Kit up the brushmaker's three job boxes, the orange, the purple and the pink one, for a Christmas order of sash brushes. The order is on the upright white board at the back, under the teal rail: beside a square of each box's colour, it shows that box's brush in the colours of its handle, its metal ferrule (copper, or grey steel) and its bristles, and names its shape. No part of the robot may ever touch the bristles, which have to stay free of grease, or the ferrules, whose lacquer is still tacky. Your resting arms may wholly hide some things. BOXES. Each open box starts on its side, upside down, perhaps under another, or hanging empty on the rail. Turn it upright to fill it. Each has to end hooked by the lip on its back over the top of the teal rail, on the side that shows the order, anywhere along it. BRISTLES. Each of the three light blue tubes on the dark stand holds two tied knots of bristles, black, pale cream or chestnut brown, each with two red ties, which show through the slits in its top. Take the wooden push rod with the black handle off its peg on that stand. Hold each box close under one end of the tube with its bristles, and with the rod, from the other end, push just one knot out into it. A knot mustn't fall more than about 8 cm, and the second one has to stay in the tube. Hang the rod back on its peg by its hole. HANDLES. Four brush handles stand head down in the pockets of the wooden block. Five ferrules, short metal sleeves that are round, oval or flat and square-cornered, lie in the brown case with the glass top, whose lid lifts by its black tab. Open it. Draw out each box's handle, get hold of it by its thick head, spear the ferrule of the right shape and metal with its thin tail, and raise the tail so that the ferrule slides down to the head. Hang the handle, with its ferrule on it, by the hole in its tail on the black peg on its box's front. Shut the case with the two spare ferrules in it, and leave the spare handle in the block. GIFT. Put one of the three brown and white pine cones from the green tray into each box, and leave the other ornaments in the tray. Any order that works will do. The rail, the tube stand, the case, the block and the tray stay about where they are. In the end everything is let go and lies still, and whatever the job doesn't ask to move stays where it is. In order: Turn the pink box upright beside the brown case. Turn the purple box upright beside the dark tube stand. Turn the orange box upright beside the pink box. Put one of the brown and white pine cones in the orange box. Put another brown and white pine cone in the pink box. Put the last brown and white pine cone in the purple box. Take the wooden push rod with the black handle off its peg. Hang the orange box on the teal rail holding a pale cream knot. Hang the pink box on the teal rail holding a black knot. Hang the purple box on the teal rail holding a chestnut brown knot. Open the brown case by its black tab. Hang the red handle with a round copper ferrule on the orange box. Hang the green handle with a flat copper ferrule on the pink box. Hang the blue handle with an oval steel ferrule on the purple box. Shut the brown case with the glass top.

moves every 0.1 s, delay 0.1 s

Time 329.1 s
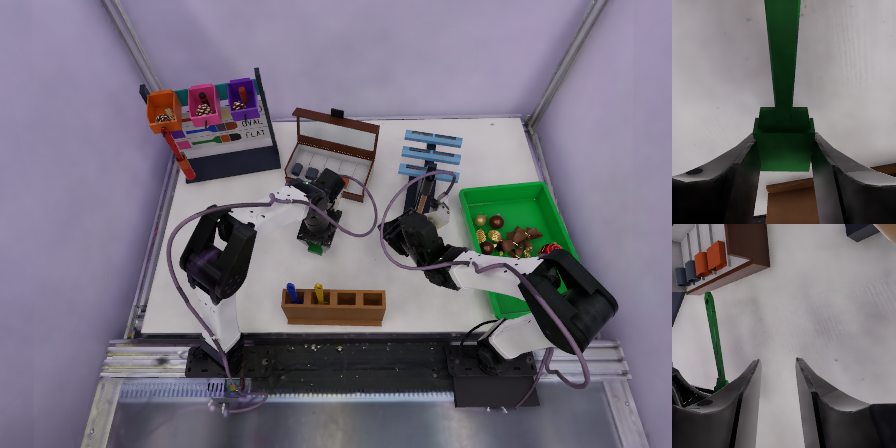C561 R528724371477553582564571472027 L483734363507598517595499469039

R513517508498512505500 L495510497494497503490
R514519508497512504500 L495509499494497503490
R514520507497511503500 L495510498494498503490
R513518506498510502500 L494510496494498503490
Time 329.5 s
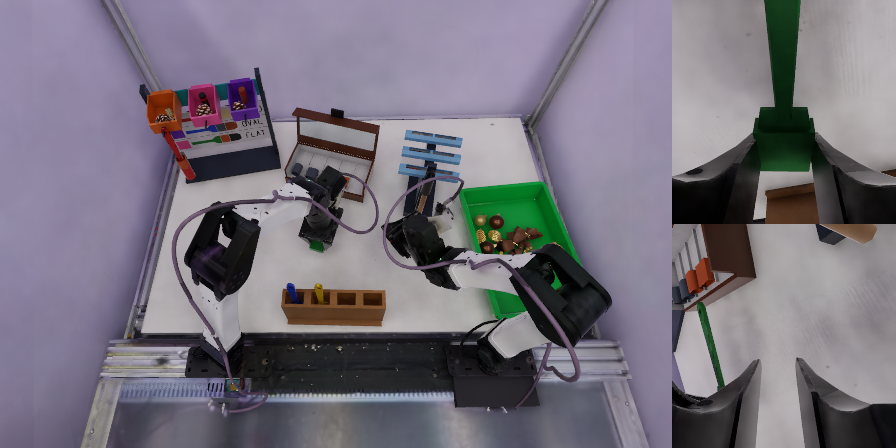C561 R530727372481554582558574465027 L484735366507598518595499469039

R510514505499507501500 L493509494494498503490
R508511504499506500500 L494509495494498503490
R507509505500505499500 L494509497494498503490
R506508504500504499500 L495510499493498503490
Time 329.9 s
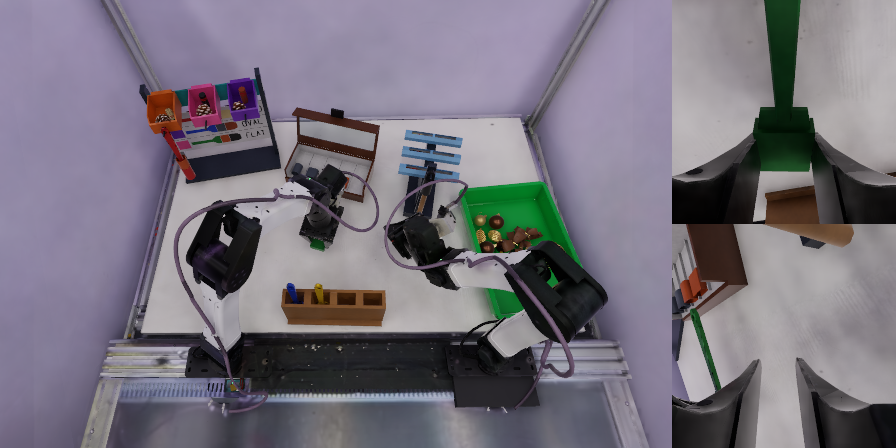C561 R531729372483555582555574461027 L485735367507598518595499469039

R506508504500504498500 L494510498493498504490
R506508504500504498500 L493510495493499504490
R506508503500503498500 L492510492493499504490
R505505502 L492509490493499504490
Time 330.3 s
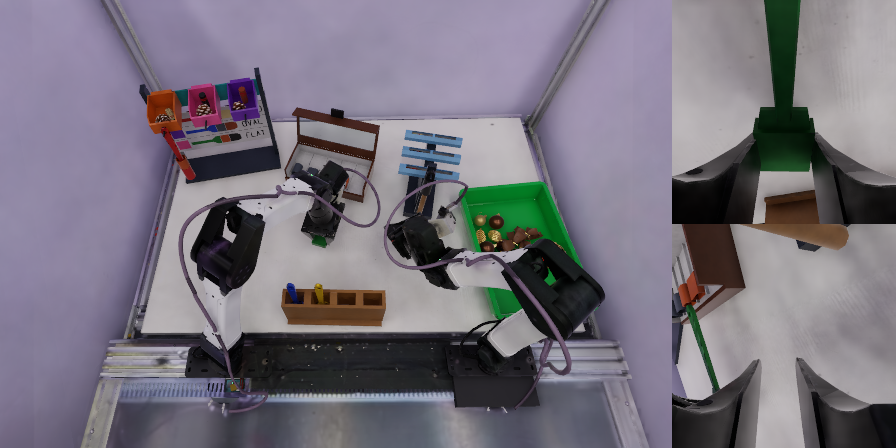C561 R532731373484555582554574460027 L486735369507598518595499470039

R503501502 L492510490493499504490
L492510491494499503490
L492510490494499503490
L492509491494499503490
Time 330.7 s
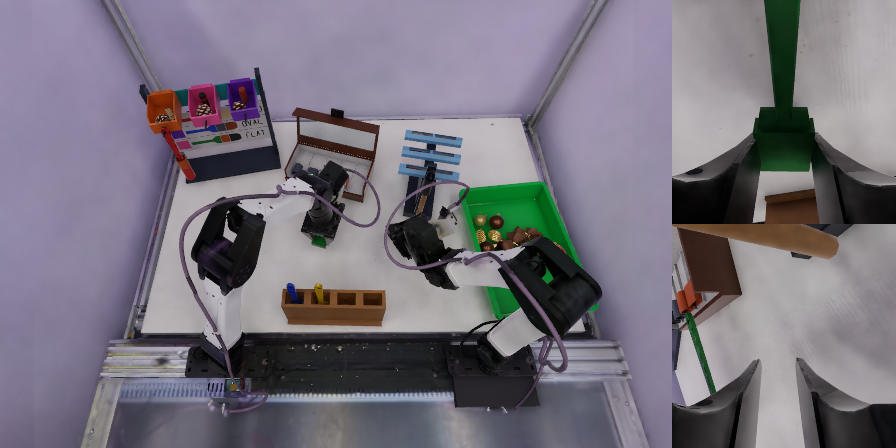C561 R533731374486555583554574460027 L485735369506598516595499470039

L494506493495499502490
L496504495497499502490
L499501497
hold
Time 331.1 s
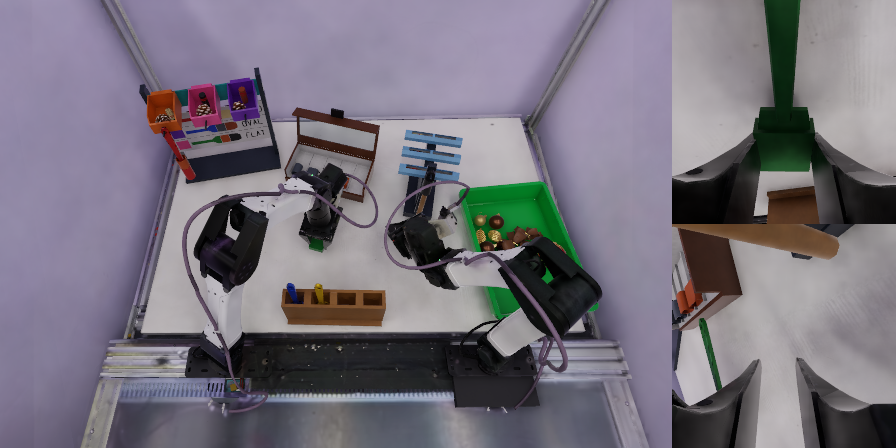C561 R533731374486555583554574460027 L483738367504599512596500471039

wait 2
L501499504
L502499507501501500490
L502499507
L502500510
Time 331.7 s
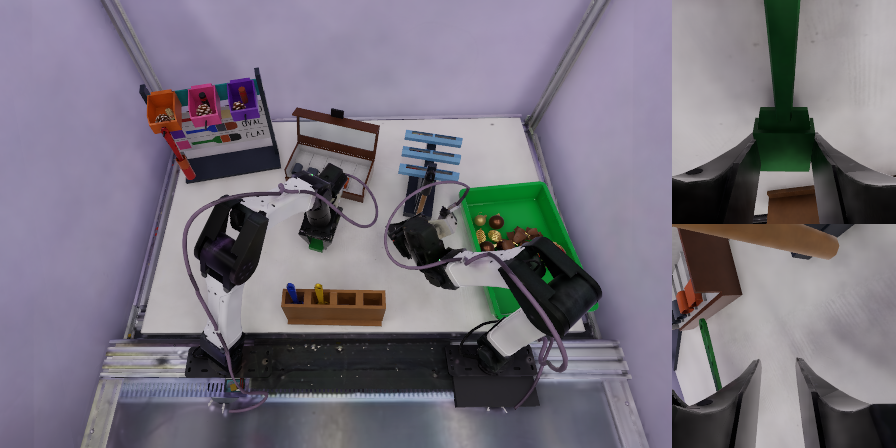C561 R533731374486555583554574460027 L483737367504599512596500471039

L501500510501502500490
L500500510
L499500507
L499500505
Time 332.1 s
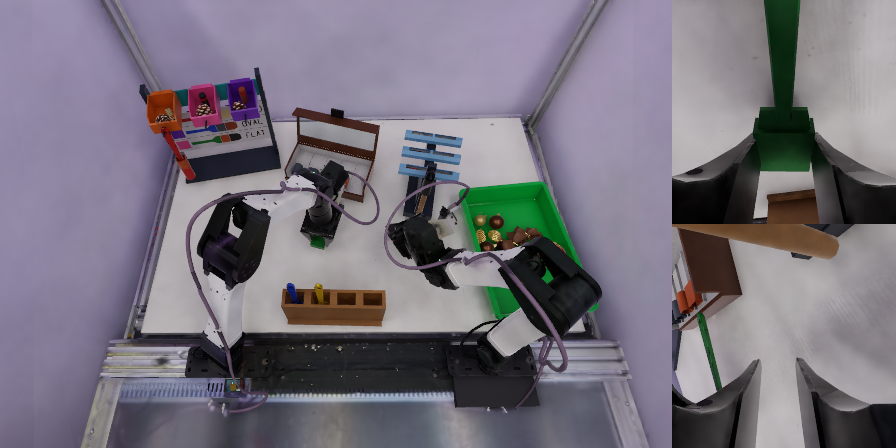C561 R533731374486555583554574460027 L484737369504599512596500471039

L499500504
L499500503
L499500503
L499500503
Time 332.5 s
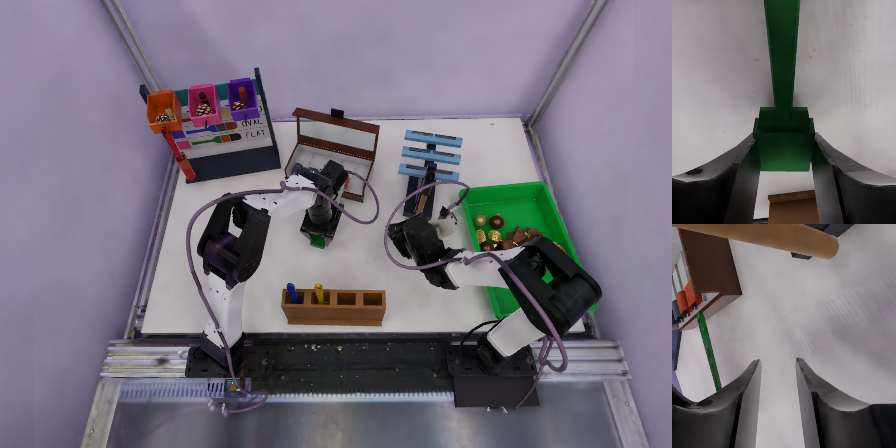C561 R533731374486555583554574460027 L484737369504599512595500470039

L500500503
hold
hold
hold
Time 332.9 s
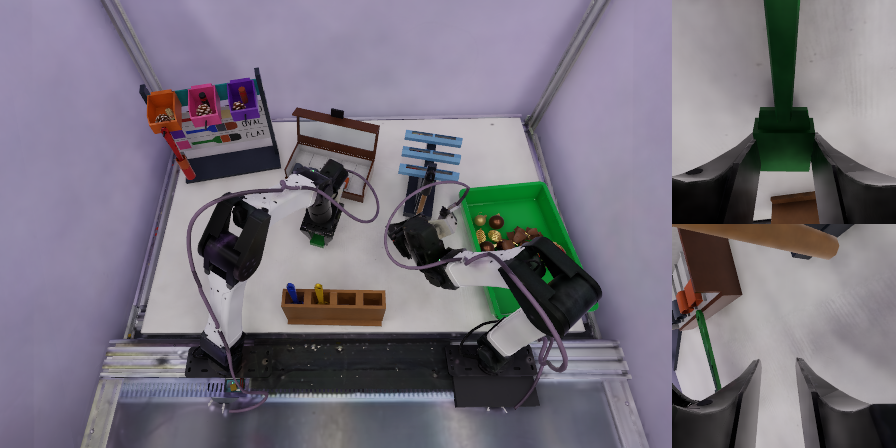C561 R533731374486555583554574460027 L484738370504599512595500469039

hold
L501500503
L503499506
L504499509
L504500509
L502500506
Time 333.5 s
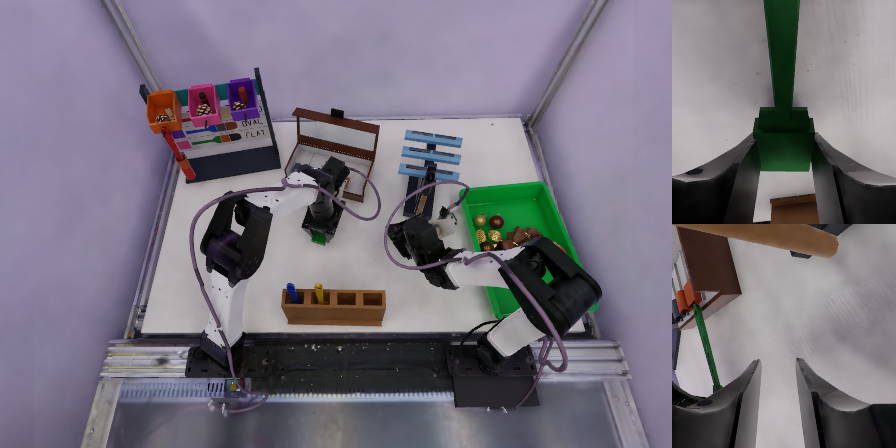C561 R533731373486555582554574460027 L485737372504599513595500469039

L501500505
L502500505499499501490
L502500506
L501500504
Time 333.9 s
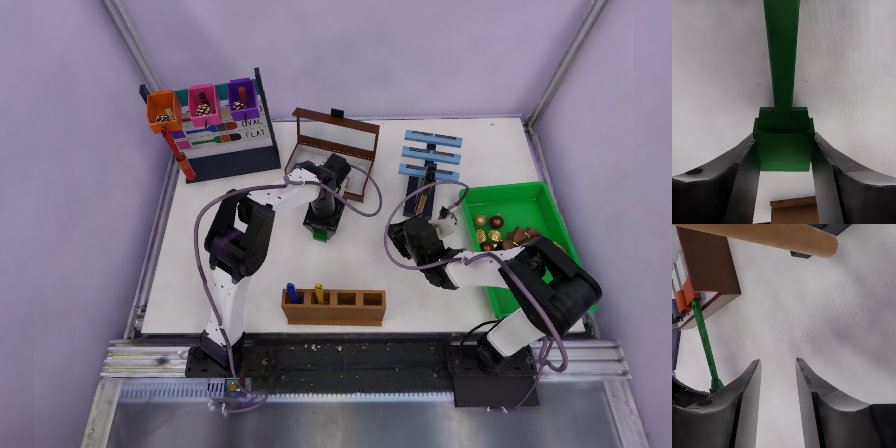C561 R533731373486555582554574460027 L486737374504599513595500469039

hold
hold
hold
hold
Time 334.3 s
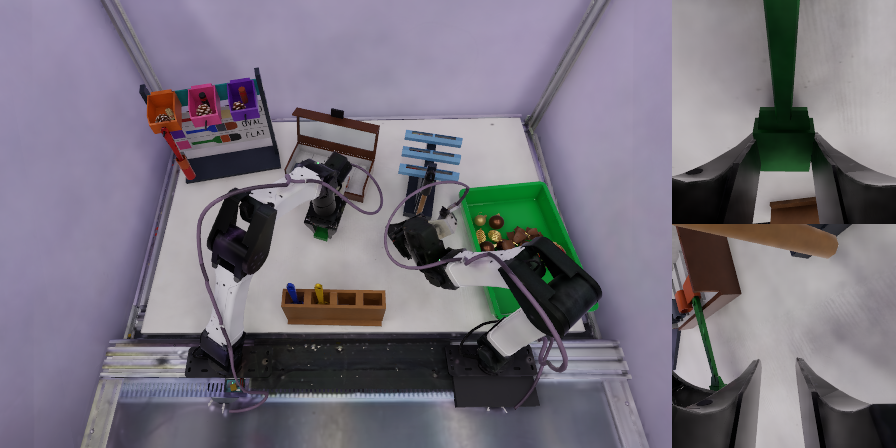C561 R533731373486555582554574460027 L486737375504599512595500469039

hold
L504500503500497500490
L508500507501496500490
L511500510501495499490
L512501510500494499490
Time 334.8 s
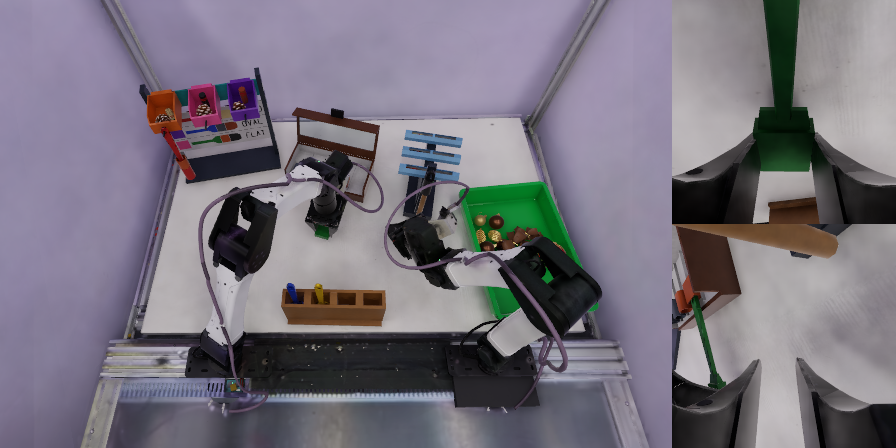C561 R533731373486555582554574460027 L487737377504599512596500471039

L511501513500495500490
L510500518500496500490
L509500521
L506500522
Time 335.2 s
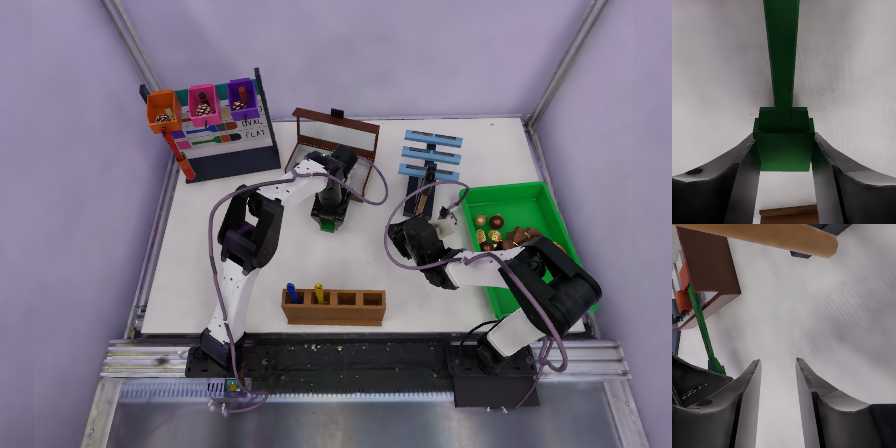C561 R533731373486555582554574460027 L491737382505599513596499474039

L504500520
L502500517
L502500512
L501500506
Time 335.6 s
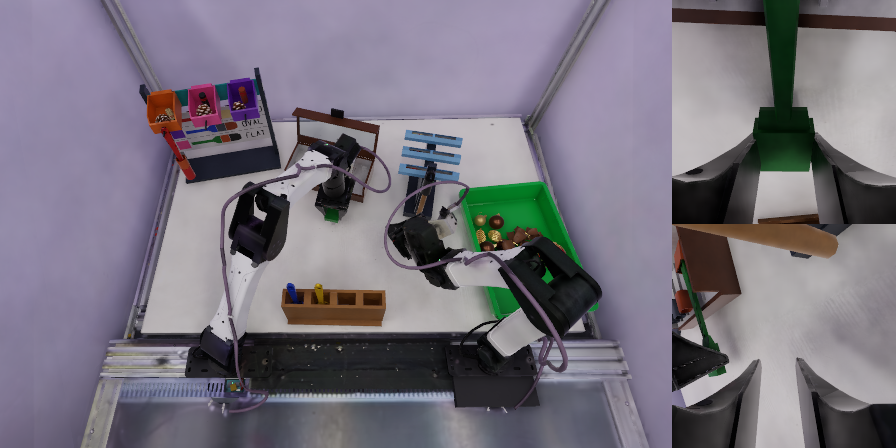C561 R533731373486555582554574460027 L493737390505599514597499476039

L500500504
L500500504
L501499507
L502500508
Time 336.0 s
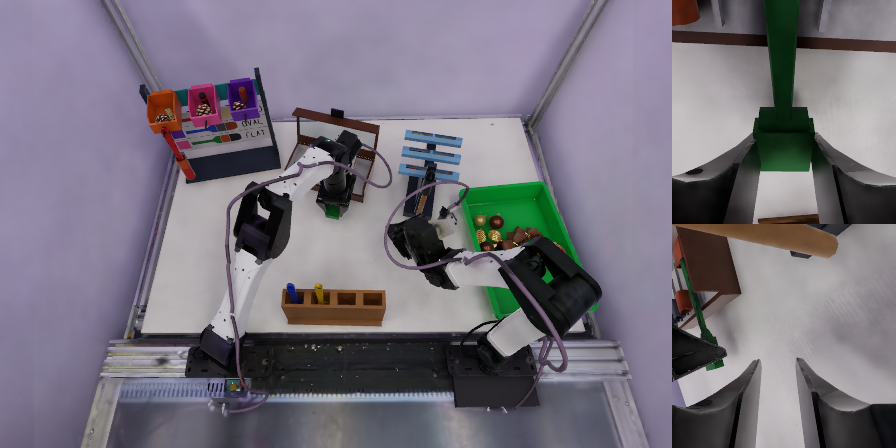C561 R533731373486555582554574460027 L494737392504599513597499476039

L501500508
L501500506
L500500503
hold
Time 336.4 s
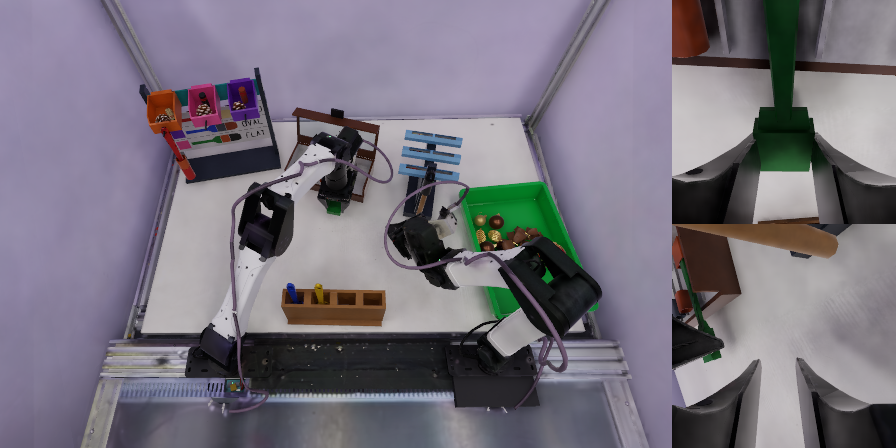C561 R533731373486555582554574460027 L494737395504599513597499476039

hold
hold
hold
hold
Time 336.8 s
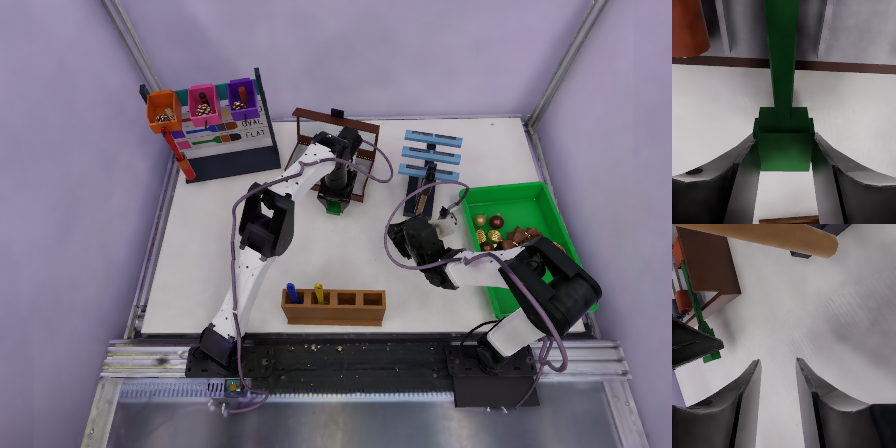C561 R533731373486555582554574460027 L494737395504599513597500476039

R493494495501495498500 L501496501506500498490
R486488490502489495500 L501491502512499497490
R477480484504482493500 L501486502520499495490
R470472479506477491500 L503475505527499493490
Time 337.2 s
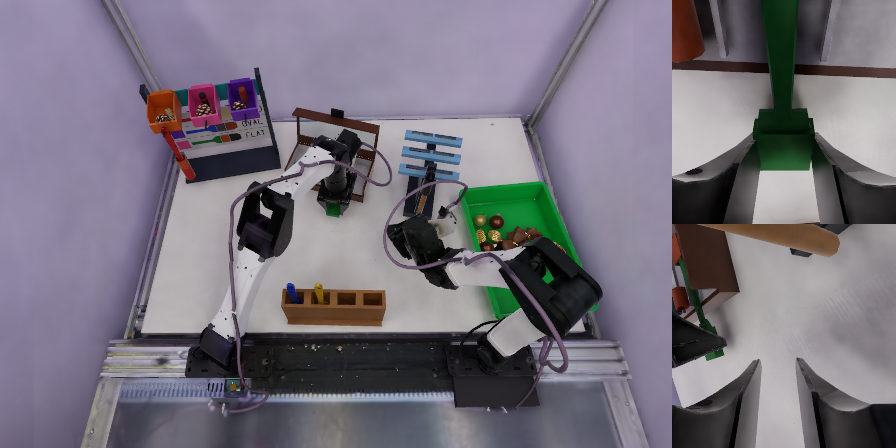C561 R532731373485555582557572462027 L493739393504599514597500476039

R466469476508474491500 L507469513533499490490
R467471475507473489500 L514464522538499488490
R469474474507472488500 L517463525540499487490
R470475474507472487500 L517464524540499487490
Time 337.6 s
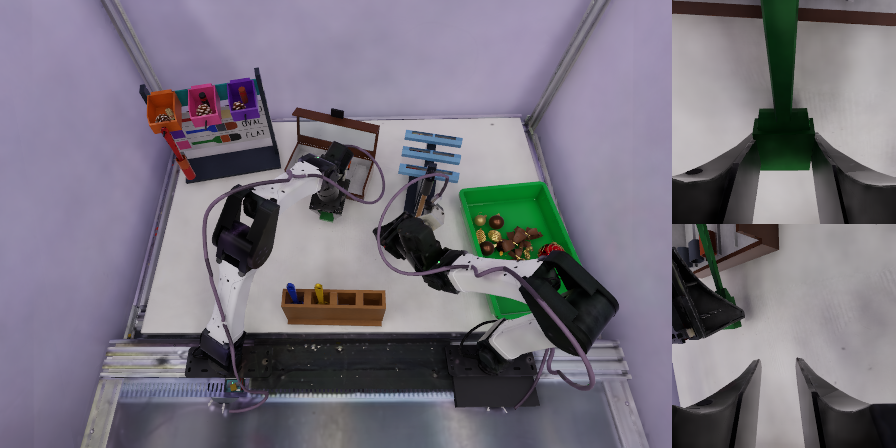C561 R523722367470551580569570482027 L490737391507594533597501476039

R469474473507472488500 L516465523540499487490
R469475472507472488500 L515463522540499487490
R470475471507472488500 L513457522541498487490
R471475470508471488500 L510451521541498487490
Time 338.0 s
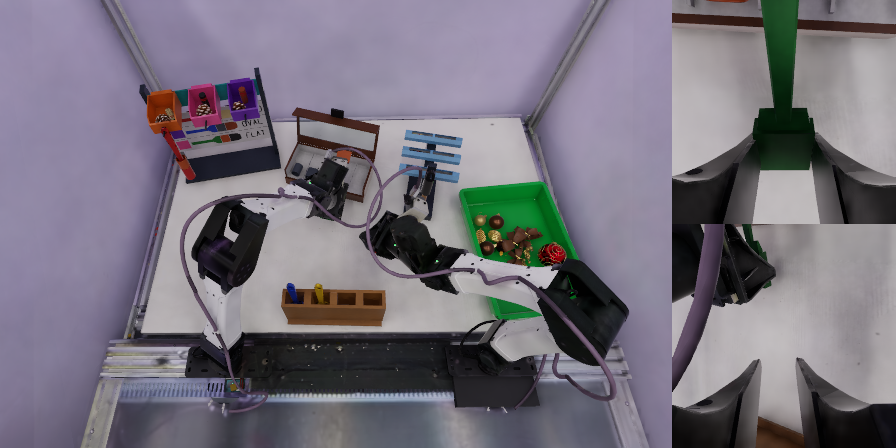C561 R513714360455550574578563505027 L490735391512581557597502476039

R474477472507473489500 L496446520539495488490
R476479474507475490500 L483443519536493489490
R480482477506479491500 L475444517532492491490
R481484478506480492500 L469448515529491492490
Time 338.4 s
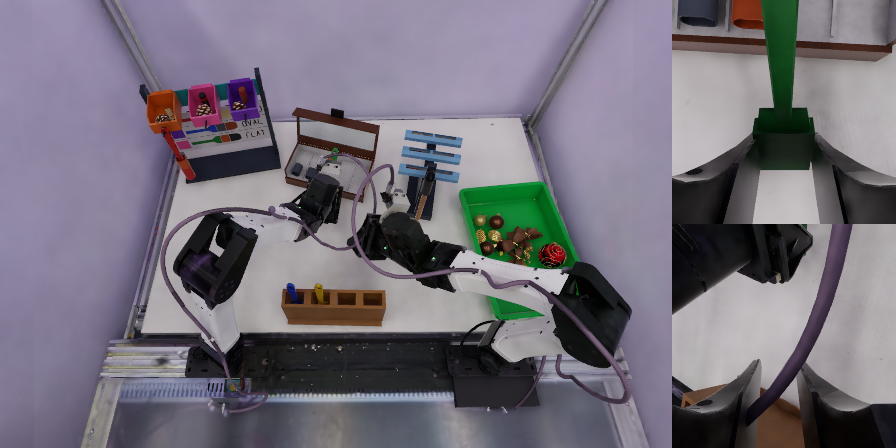C561 R506707354443550565579554528027 L487729392515563576598503478039

R482484478505481493500 L461454513525490493490
R482484479505481493500 L456459510523490494490
R486487482504485495500 L466464508519493495490
R486489482504485495500 L467466507519493495490
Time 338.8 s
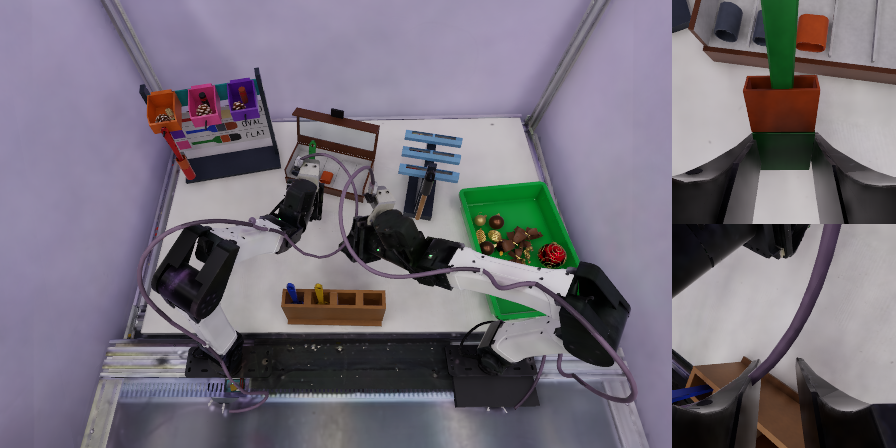C561 R500702349436551558577547544027 L475722393509550586599504487039

R486491482504484494500 L466467506518494495490
R483488480504482493500 L459469503518493496490
R484489483504485495500 L467470503516494496490
R485491482504485495500 L469468503517495496490
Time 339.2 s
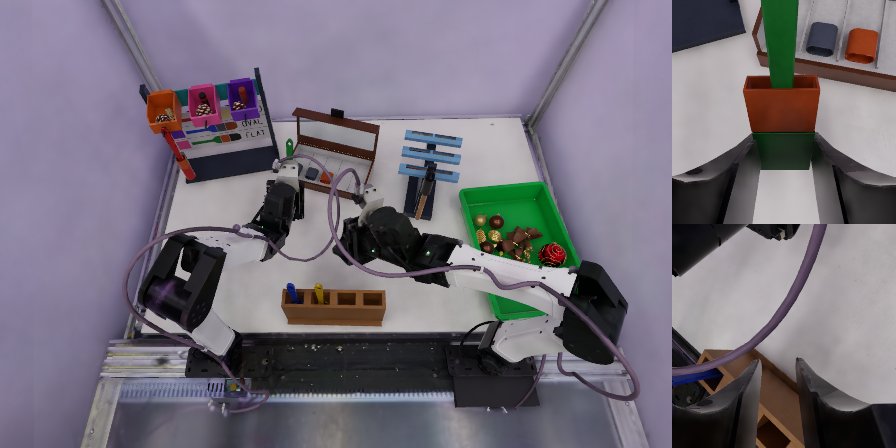C561 R497698346432552552573541555027 L462719393502543590600505495039

R486493481504484494500 L469469502517496496490
R484491480504483494500 L461471500517495496490
R485490482504485495500 L467472501516496496490
R486491481504485495500 L470471503517497497490
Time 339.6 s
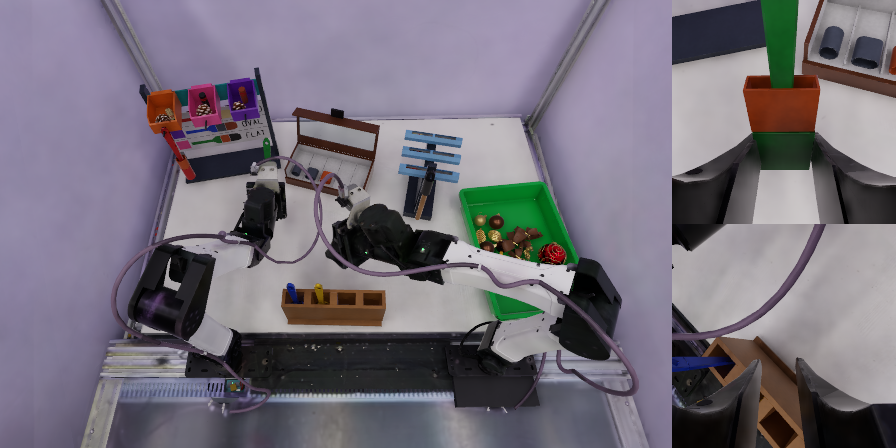C561 R492695342428553545567535566027 L450717393495537593600505503039

R486492480504484494500 L471471503518497497490
R484491480504482494500 L463472501518496498490
R487493482503485495500 L469472501517497498490
R488494481504484495500 L470469503518497498490
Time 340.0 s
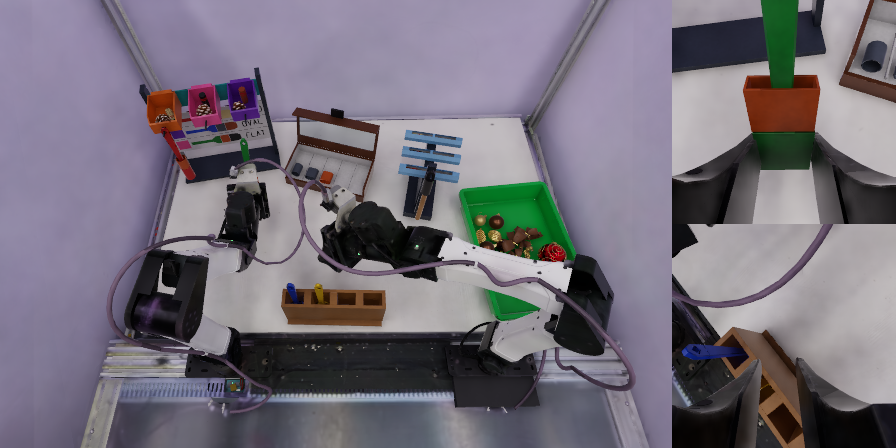C561 R488692339425555537559529575028 L438715393489531595599504510039

R488495479504484494500 L470469506519497498490
R485493477505482494500 L463471506519496499490
R488494481504485496500 L473475505517497499490
R488495479504482494500 L481483511515499500490
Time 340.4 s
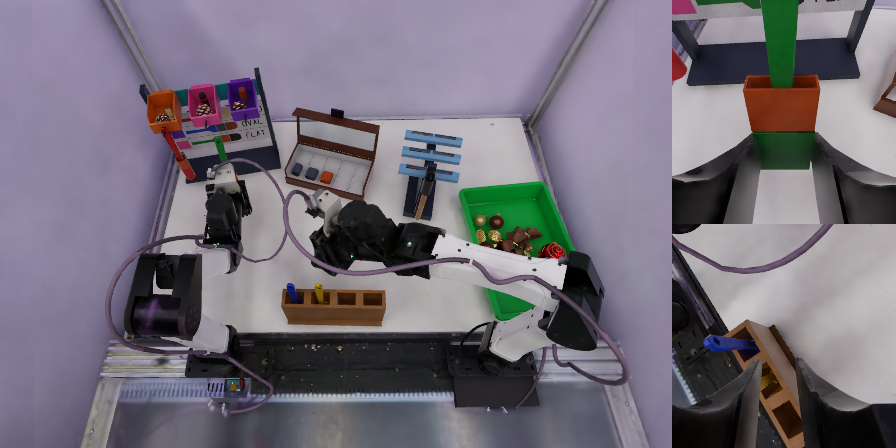C561 R484689335424557530550523584028 L425711394482521596598502518039

R487496476505479493500 L488487517514500500490
R488496479504482494500 L493488515512500500490
R488501475505479493500 L496481512512500500490
R491505474506478492500 L501469510514501500490
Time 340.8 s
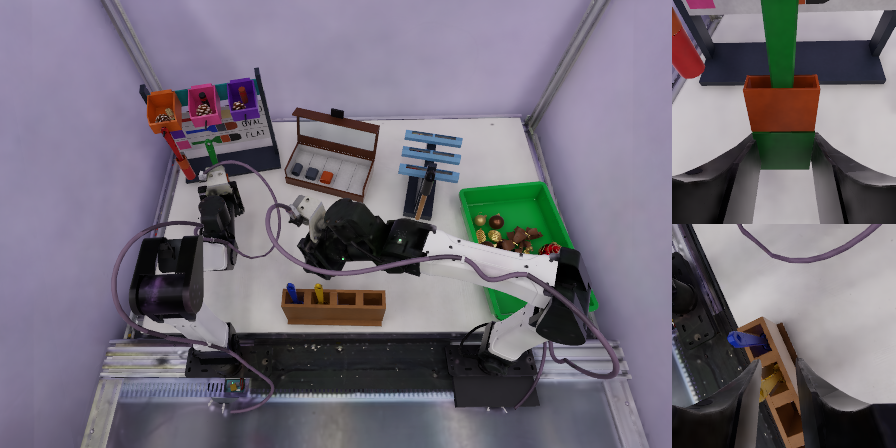C561 R481687331423560521537516591028 L420716396479520596598502521039

R492505478505481493500 L503467509514502500490
R493508478505481493500 L503471507513502500490
R496510481505482494500 L503474505511502500490
R496510482505483494500 L502476505510501500490
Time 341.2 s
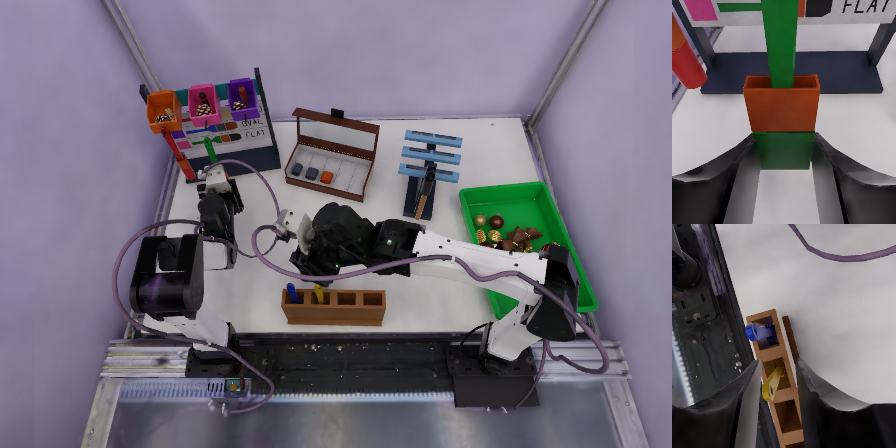C561 R479689326425565512523509597028 L420713398479516597598501521039

R496508484504485496500 L502481503508501500490
R496507486503487497500 L501485502506500500490
R497506488502489498500 L501489501504500500490
R496506489502489498500 L501493500
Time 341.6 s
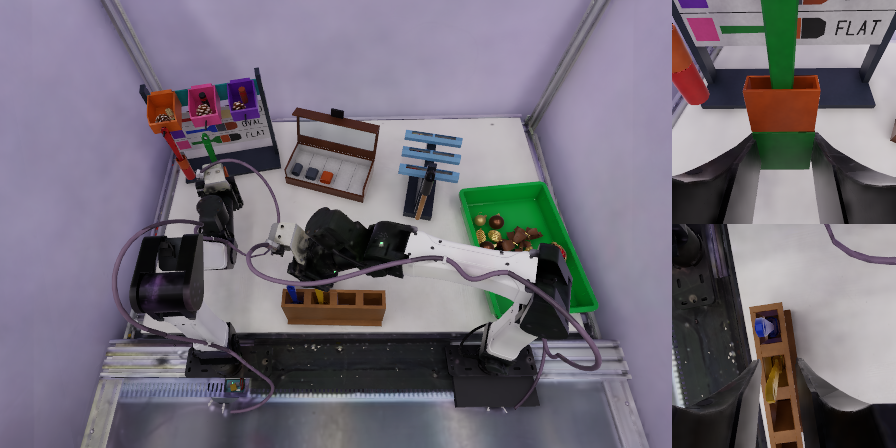C561 R478692324427569506512504599028 L420709399480510597598500520039

R496507488502489497500 L501496500
R495506488502490498500 L501499499
R496504489501492499500
R497501490500494500500 L500503499
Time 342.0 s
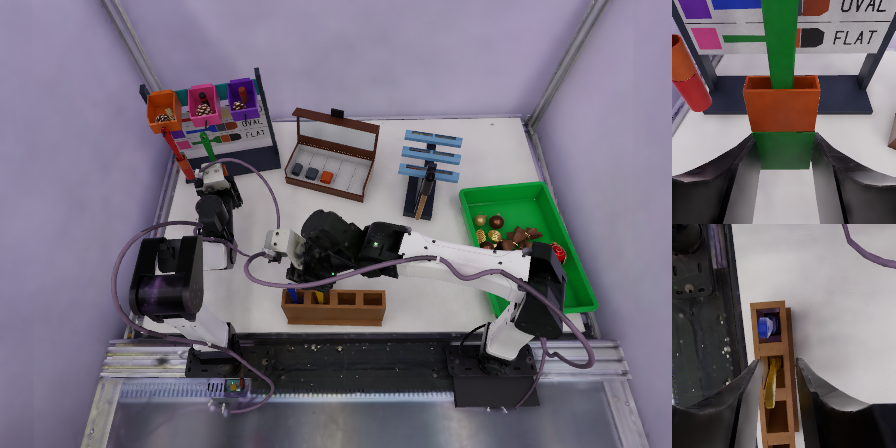C561 R478695323429571504505500600028 L420707399480508598598500520039

R498500491499495500500 L499503499
R498499491499496500500 L499503499
R498499492499496500500 L499502499
R497499492498497501500 L500503500
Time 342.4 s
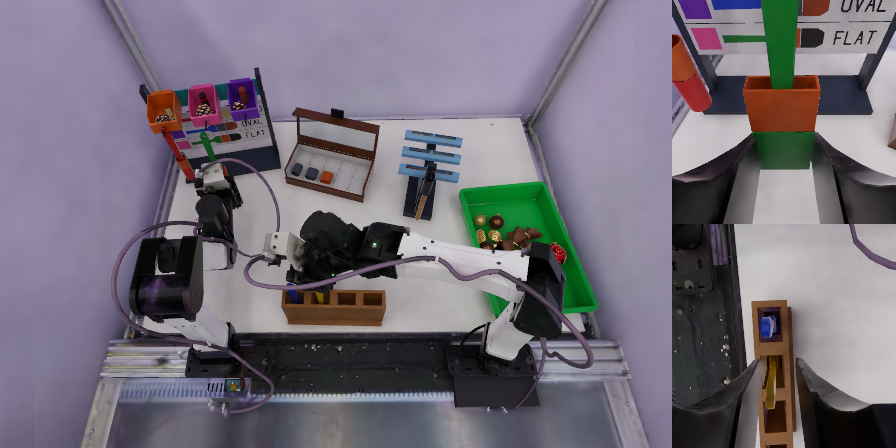C561 R478695323430571503503500600028 L420707399480508598598500520039

R498499493498497501500 L499503499
R498500494 L499503499
R499500497 L500502500
L500502500
